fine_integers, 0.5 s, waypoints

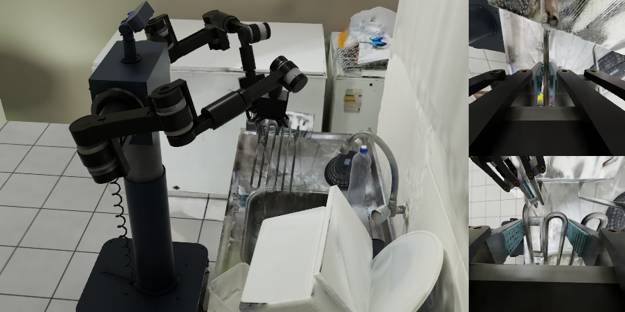R 447 30 190, -8 43 -90, 99 -3 -10, 59. L 419 108 134, 22 -30 -93, 95 27 14, 9. Camera 492 -1561 1166, -8 82 -56, 99 10 0
44746,2982,19035,-19949,-18850,-3398,5922,41907,10825,13376,17011,21899,-1483,867

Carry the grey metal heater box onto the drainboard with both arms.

43103,5398,18512,-19931,-18806,-3508,1772,40239,13387,12857,17040,21947,-1027,0
